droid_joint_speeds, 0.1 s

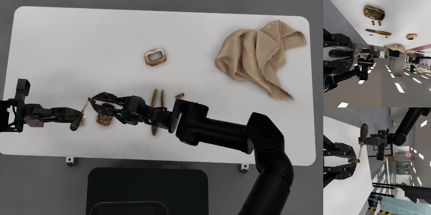R joints -68 -33 107 -95 -62 -14 0, 424 164 159, 27 93 -23, 96 -29 -3, 11. L joints -74 61 -105 -66 112 63 -71, 372 210 179, 4 -100 -6, 17 -5 98, 18. Camera 180 -61 1291, 20 0 -98, 2 -100 0

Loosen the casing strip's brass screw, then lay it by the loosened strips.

[0.00, 0.00, 0.00, 0.01, 0.00, 0.01, 0.00, 1.00, 0.16, -0.21, -0.06, 0.29, -0.11, 0.00, -0.52, 1.00]
